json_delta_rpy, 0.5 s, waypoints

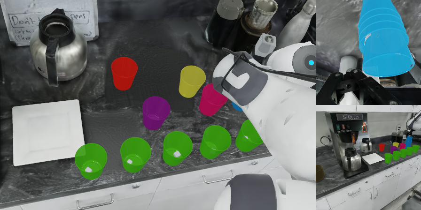R 649 -370 159, 52 -29 -81, 53 84 4, 73. Camera 178 164 854, 49 -26 -83, -24 -96 15

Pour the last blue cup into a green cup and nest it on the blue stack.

{"arm": {"position": {"x": -2.6, "y": -1.7, "z": -18.5}, "rotation": {"roll": -2.5, "pitch": 0.0, "yaw": 2.0}, "grip": 0.38}}
